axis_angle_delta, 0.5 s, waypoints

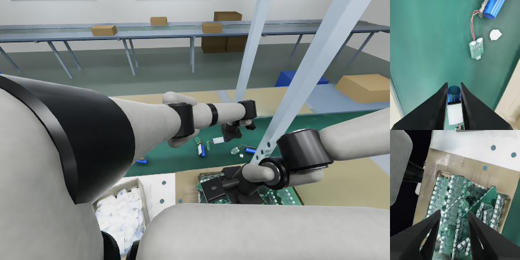R 208 -21 182, -13 34 -93, 94 35 0, 41. L 535 -88 71, 16 2 -99, -96 -22 -16, 19. Base. Camera 66 62 612, 70 1 -72, 2 -100 0

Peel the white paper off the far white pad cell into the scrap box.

right position: 2.5 1.7 0.9; rotation: -0.44 -0.12 0.89 11.1; gripper: 4.2
left position: -2.1 7.3 7.2; rotation: -0.78 -0.61 0.16 4.4; gripper: 0.0
base: 0.0 0.0 -0.1
